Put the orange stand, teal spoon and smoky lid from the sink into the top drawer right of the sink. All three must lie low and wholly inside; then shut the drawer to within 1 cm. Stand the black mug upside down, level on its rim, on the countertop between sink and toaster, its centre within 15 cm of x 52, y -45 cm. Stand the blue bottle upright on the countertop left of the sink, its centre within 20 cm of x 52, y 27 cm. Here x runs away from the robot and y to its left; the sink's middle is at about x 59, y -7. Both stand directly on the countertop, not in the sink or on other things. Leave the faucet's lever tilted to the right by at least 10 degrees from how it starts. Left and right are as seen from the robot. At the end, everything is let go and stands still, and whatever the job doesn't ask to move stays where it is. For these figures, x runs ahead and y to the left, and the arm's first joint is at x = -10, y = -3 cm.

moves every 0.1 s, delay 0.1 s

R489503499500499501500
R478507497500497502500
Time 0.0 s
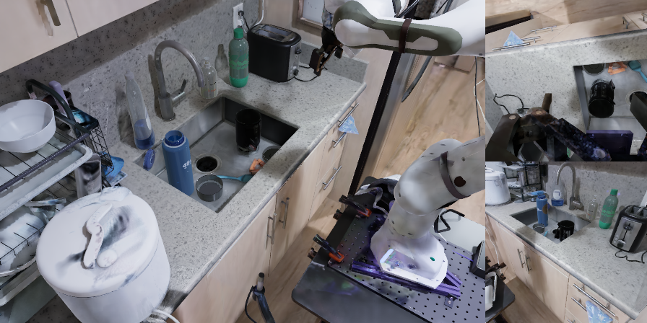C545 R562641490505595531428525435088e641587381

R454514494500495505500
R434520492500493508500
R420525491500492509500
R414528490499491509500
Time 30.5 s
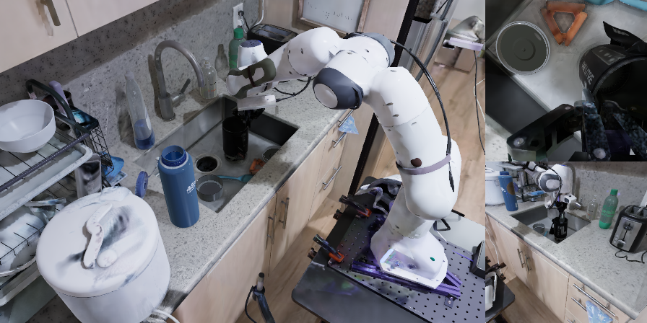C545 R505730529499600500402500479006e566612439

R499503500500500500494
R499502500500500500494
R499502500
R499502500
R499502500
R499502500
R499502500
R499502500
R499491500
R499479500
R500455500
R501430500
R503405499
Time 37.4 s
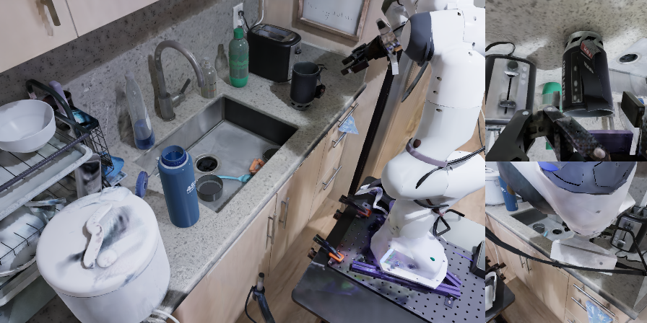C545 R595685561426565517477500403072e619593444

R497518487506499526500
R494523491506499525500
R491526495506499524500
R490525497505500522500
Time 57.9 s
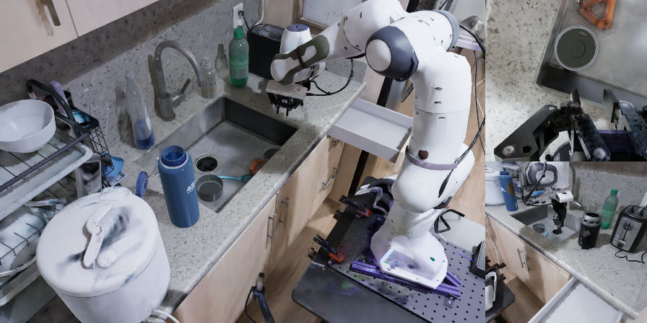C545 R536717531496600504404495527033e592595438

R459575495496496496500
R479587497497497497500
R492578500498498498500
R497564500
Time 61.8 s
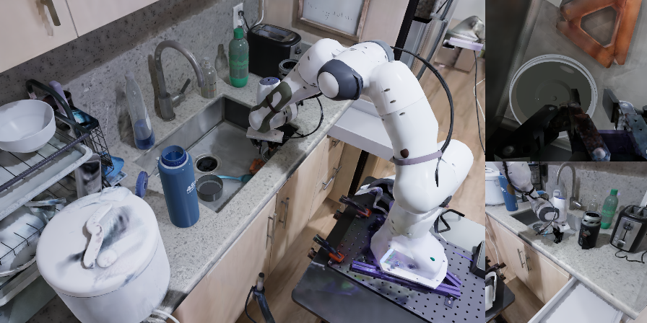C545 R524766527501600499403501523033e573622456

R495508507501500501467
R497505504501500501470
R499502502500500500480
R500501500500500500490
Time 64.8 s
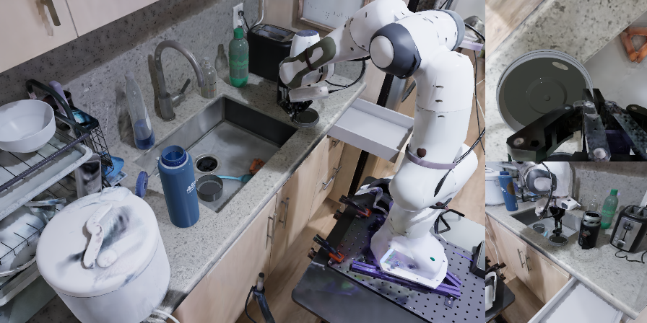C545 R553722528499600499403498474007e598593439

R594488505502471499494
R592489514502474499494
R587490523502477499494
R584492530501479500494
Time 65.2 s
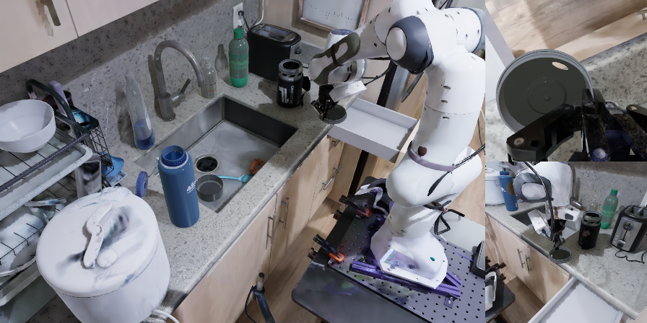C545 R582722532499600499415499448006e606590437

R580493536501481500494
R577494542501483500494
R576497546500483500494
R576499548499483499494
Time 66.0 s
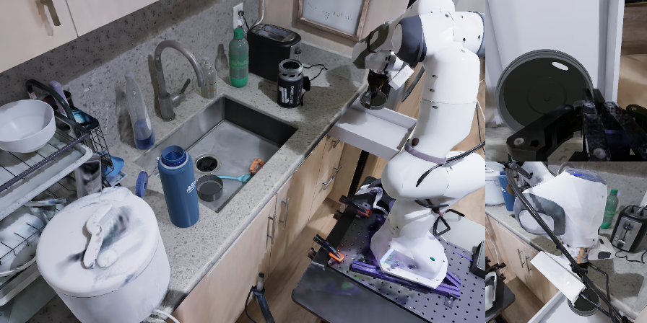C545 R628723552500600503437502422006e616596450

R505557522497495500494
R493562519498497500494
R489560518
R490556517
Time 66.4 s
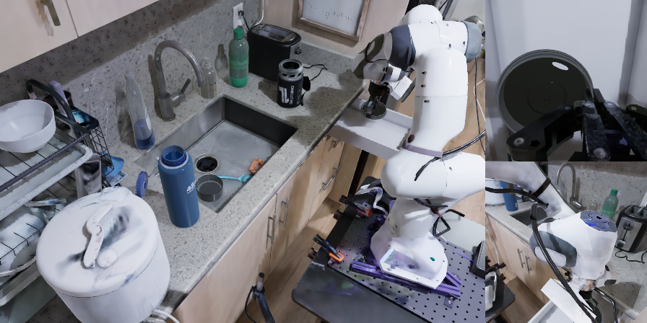C545 R634742558500600499442499418006e618609463

R495541516
R498528514
R501516513
R501509512
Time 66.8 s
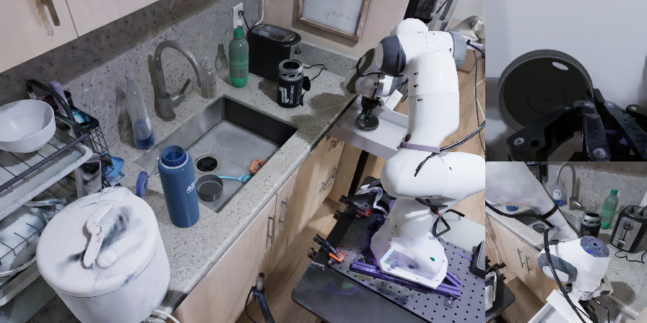C545 R632758559500600498443499418006e617618470

R501501511
R500500500500500500494
hold
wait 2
R500500500500500500524
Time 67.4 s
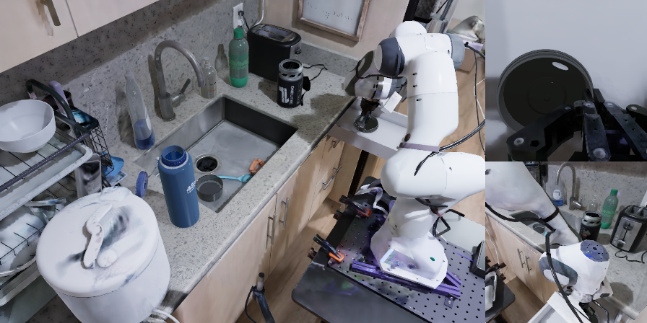C545 R632760559500600498443499418006e617620471

R500500500500500500524
R500500500500500500523
R500499500500500500513
R501487500
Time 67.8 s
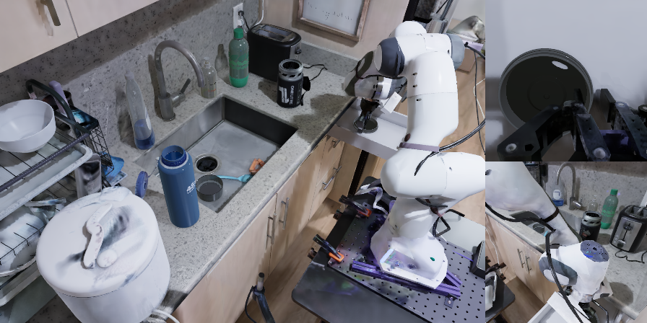C545 R632761559500600498443498418028e617620471

R501474501
R501449500
R500425500
R497405494
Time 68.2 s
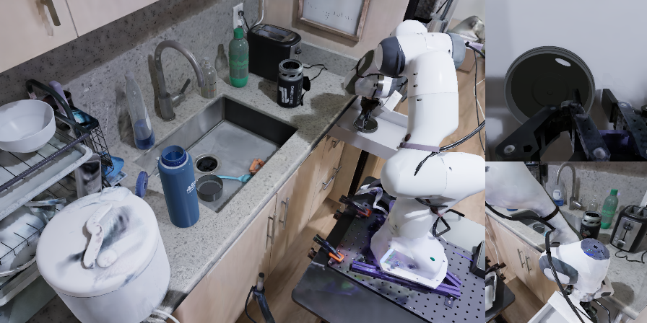C545 R632757561500600500443499418031e617618470

R493394487498499499500
R475404472498497499500
R457419458497495499500
R439446444497493498500
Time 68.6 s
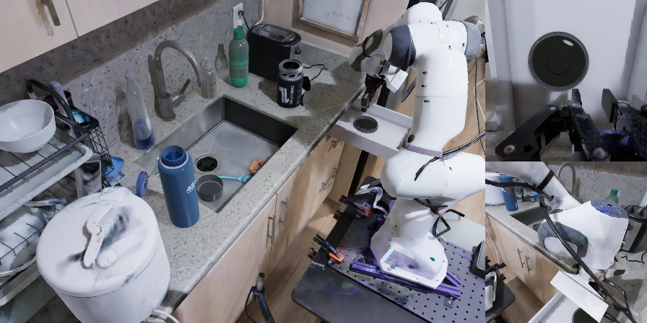C545 R629732563498600501445500416031e617606460

R429466437497491498500
R425480433497490498500
R426485434498490498500
R429486438500491498500
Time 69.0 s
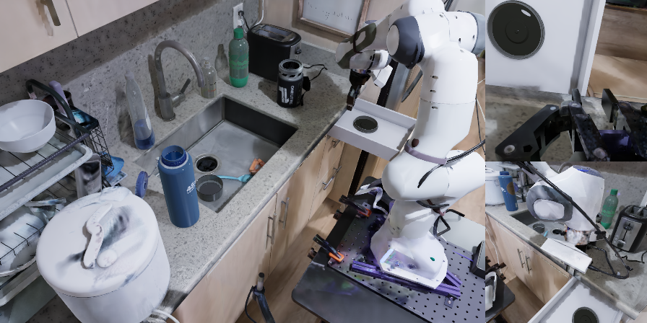C545 R610723551498600499453498412031e613597450

R431485442501491498500
R431484444502491498500
R431484447502491498500
R430485449502492498500
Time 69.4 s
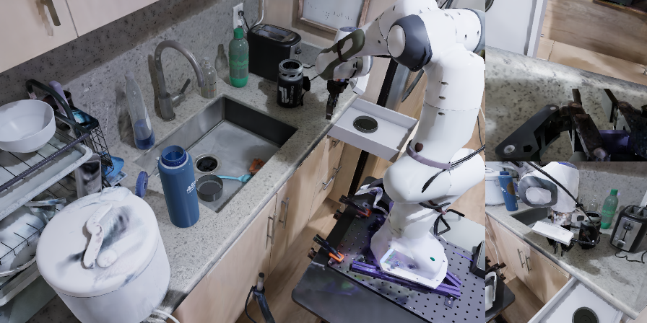C545 R583723534498600497465497406031e608591440

R430487452503492498500
R430488455503492498500
R429490458503493498500
R428491462502494498500
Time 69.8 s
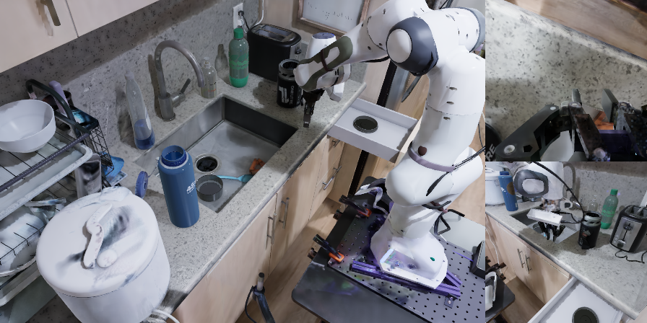C545 R559722520498600497475497403031e603589434

R427492465502494498500
R426493469502494498500
R424495473502495498500
R422498476502495498500
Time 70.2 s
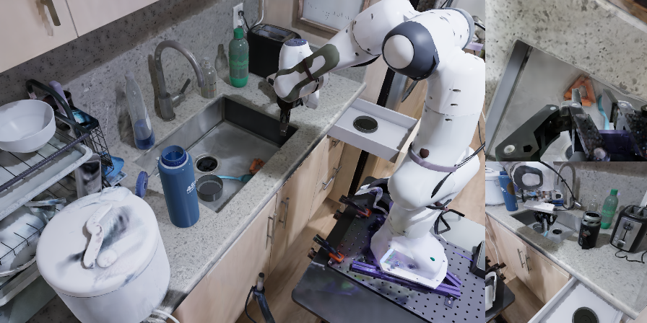C545 R535720508498600498484498401031e598589432

R421500477501495498500
R420504478501495497500
R420506479501495497500
R432526483501496496500
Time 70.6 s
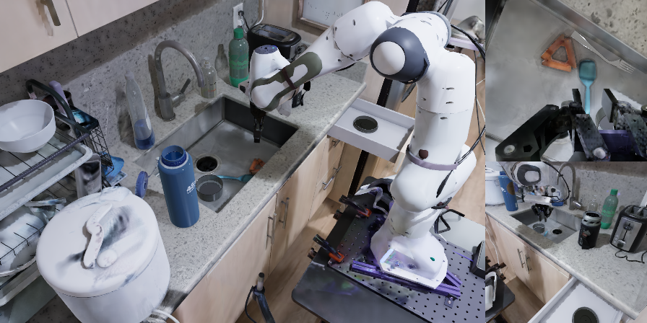C545 R511721498496600499491499400031e590593434

R444545487500497496500
R467565496500499496500
R482577504501500497500
R491569510502501497500
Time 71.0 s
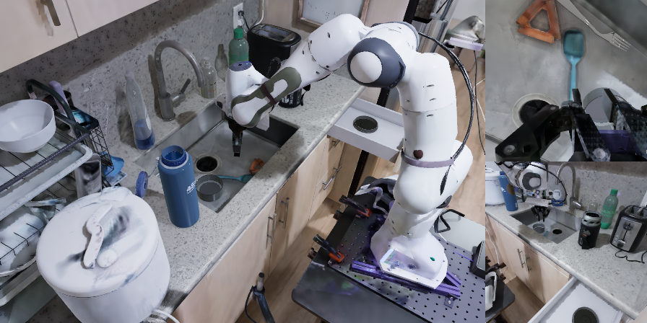C545 R495734491498600498496498400031e579601439

R496555512502502498500
R495529512503502498500
R494508511504502498500
R495495509504501498500
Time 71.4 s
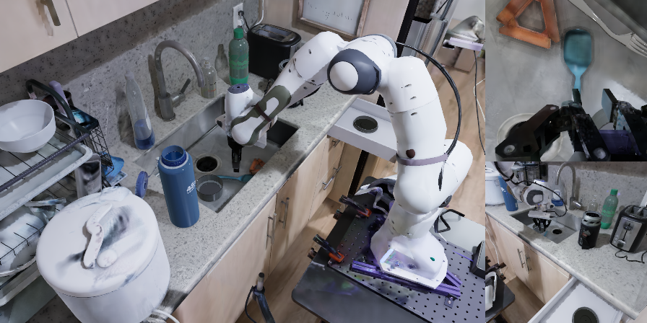C545 R495752492498600496496496400031e573611446

R495490508504501498500
R498491507504501498500
R500492506503501498500
R501494504502501498500
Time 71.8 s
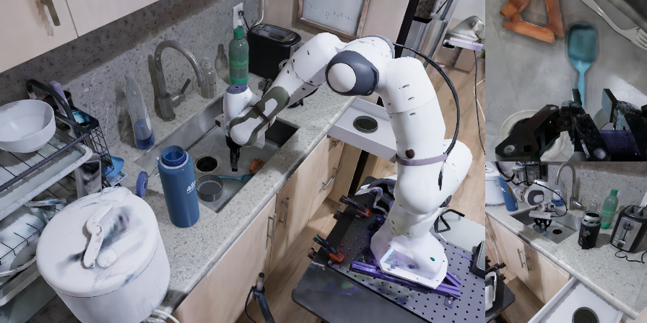C545 R493752493498600498495498400031e572612446

R502495502
R503496500
R504496499
R504497499
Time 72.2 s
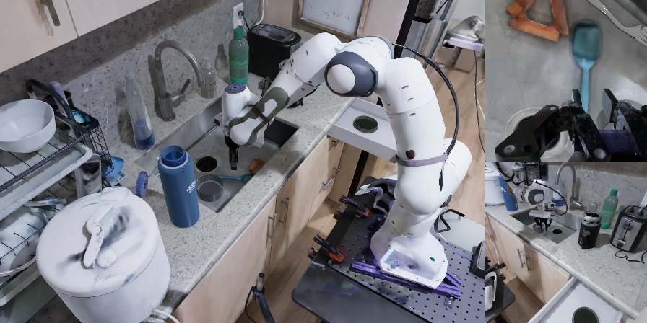C545 R493751494499600500495500400031e571612445

R503497499
R502498499
hold
hold
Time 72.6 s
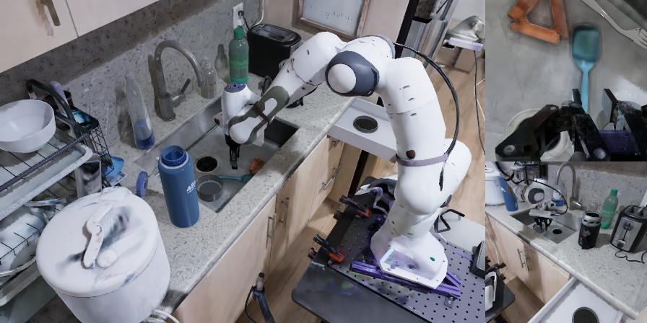C545 R493750494500600500495500400031e571611445

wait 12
R501512498
R502523497
R502537498
R499548500
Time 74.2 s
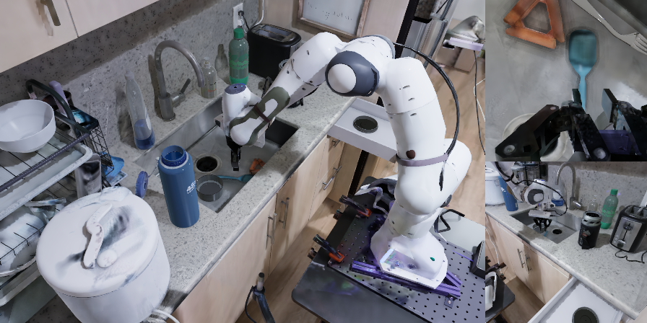C545 R495752493501600498495498400031e571612445

R496547504
R495542506
R493528508503500501500
R490517510503500502500
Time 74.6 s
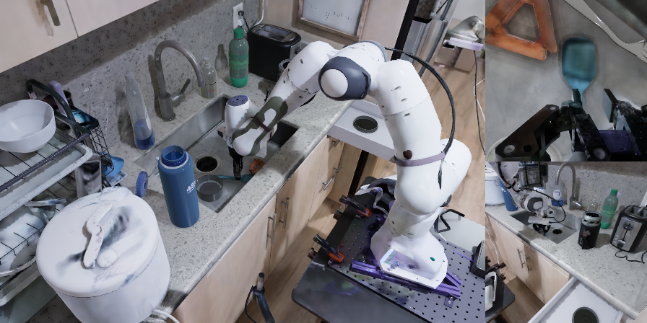C545 R497763490501600497495497400031e569617448

R489509511503500502500
R490506510503500502500
R491506510503500501500
R491507509503500501500
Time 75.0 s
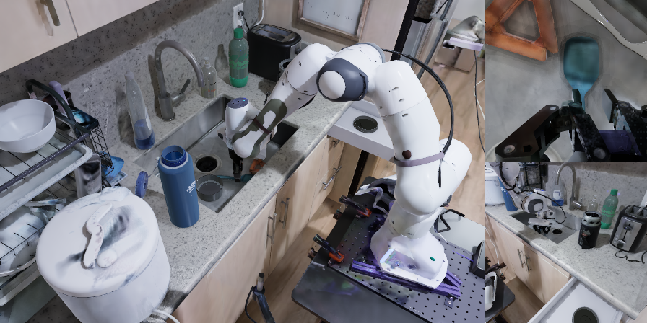C545 R496765491501600498495498400031e568618448

R492510507
R494513504
R497514502
R498513502
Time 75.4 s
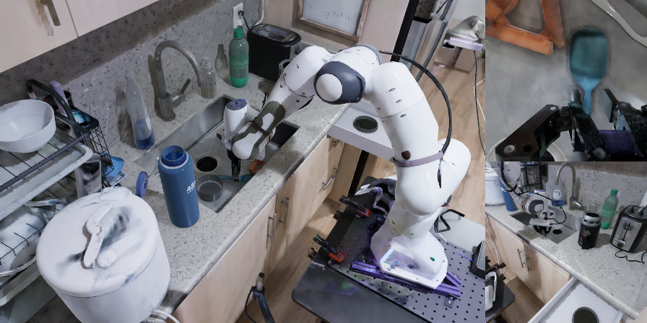C545 R495766493500600499496499400031e567620449

R499509502
R499505502
R499502502
R499500502
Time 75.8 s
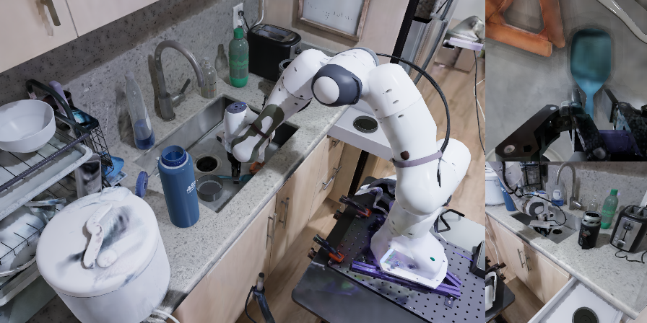C545 R495770493500600500496500400031e566622449

R499500501500501500470
R500500501500501500470
R500500500500501500472
R500501500500500500483
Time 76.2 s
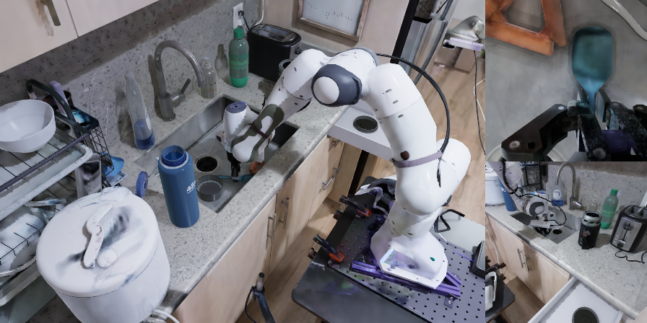C545 R494769493500600500495500400014e566622449

R500501500500500500490
R500501500500500500490
R500490500500500500490
R500479500
R501456499
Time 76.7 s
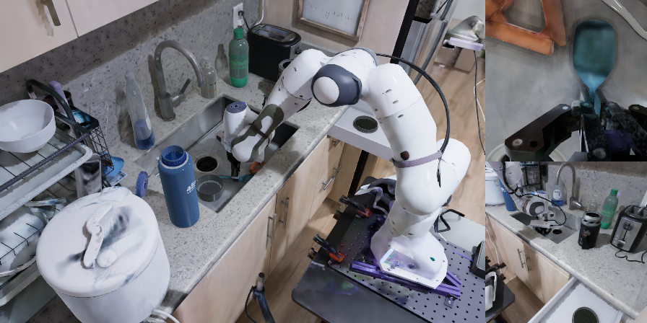C545 R494769493500600500495500400010e566622449

R502435498
R505413495
R509399491
R515393487497500498490
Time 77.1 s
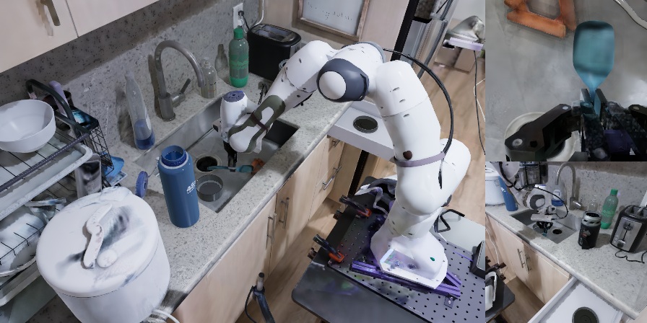C545 R491759496498600502495502400010e568617447

R520393486496501498490
R541410492496503499490
R561426499495506499490
R583455507494508500490
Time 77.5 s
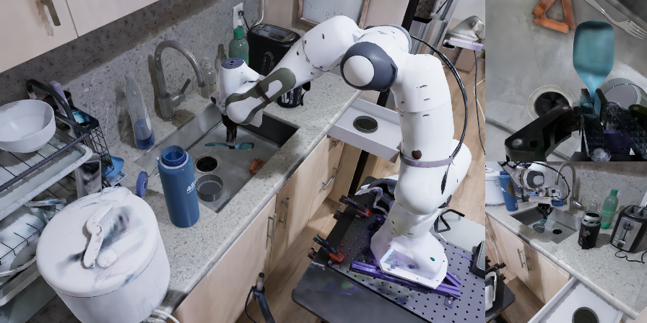C545 R492727498499600503491503400010e579602439

R596477512494510500490
R602491514494511500490
R601497514494512501490
R596497514495512502490
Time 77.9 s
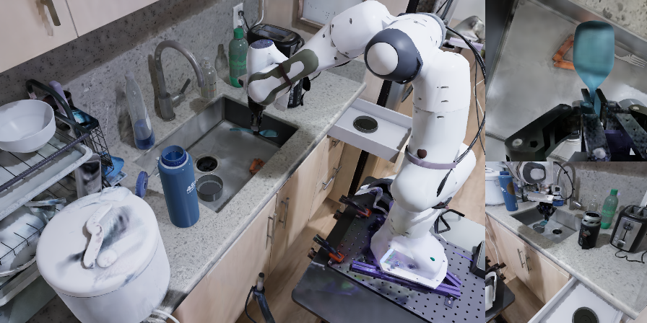C545 R517719507500600500479499402010e591593435

R592495514496512503490
R590494514497511503490
R588493513497511504490
R587494511498510504490
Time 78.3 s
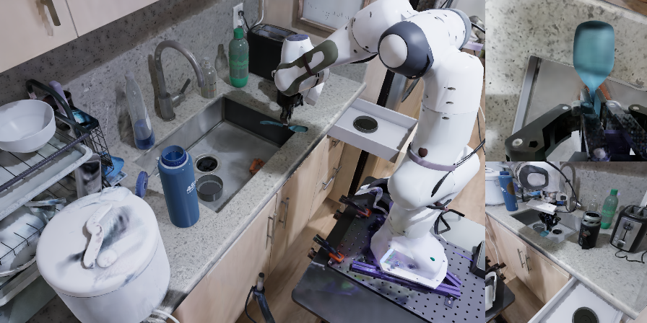C545 R545720516500600496465496406010e599590434

R587494510498510504490
R587495509498509504490
R586496508498509504490
R585496506498508504490
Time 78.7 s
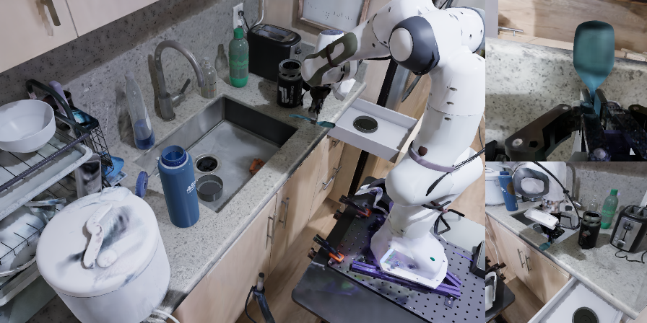C545 R572720524498600494453494412010e606588434

R584497504498508504490
R583497502498507504490
R582497501498507504490
R582497501497507504490
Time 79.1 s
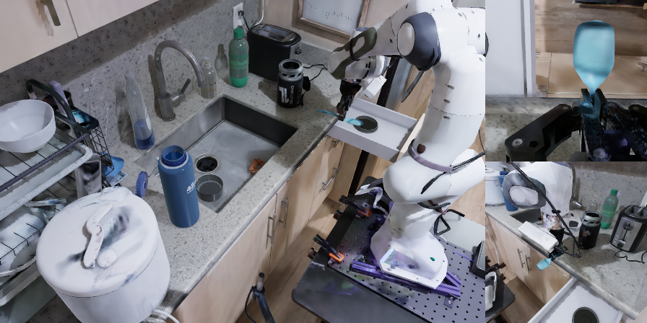C545 R600721529497600494444494417010e612588435

R581498502497507505490
R581499505496506505490
R580501508496506505490
R572514511496506504490
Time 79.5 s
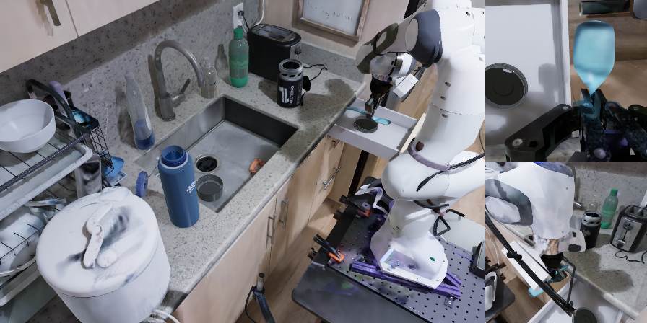C545 R627720532496600495437493423010e618589437

R563526513496505504490
R538545512496503504490
R517559511496501504490
R499568510498499504490
